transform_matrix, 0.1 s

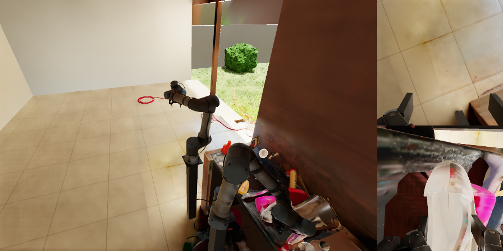R 289 -472 90, 11 70 -71, -16 71 68, 53. L -7 815 342, 9 25 -96, 93 -37 -1, 88. Camera -475 -993 1208, 28 81 -51, 95 -32 0
right matrix: -0.981 -0.161 0.111 0.289 -0.038 0.714 0.699 -0.472 -0.192 0.682 -0.706 0.090; gripper: 0.053
left matrix: 0.359 0.929 0.090 -0.007 0.894 -0.370 0.254 0.815 0.270 -0.011 -0.963 0.342; gripper: 0.088

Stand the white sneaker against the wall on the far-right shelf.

right matrix: -0.980 -0.177 0.094 0.289 -0.061 0.709 0.703 -0.474 -0.191 0.682 -0.705 0.094; gripper: 0.014
left matrix: 0.357 0.930 0.089 -0.008 0.895 -0.368 0.253 0.815 0.268 -0.011 -0.963 0.342
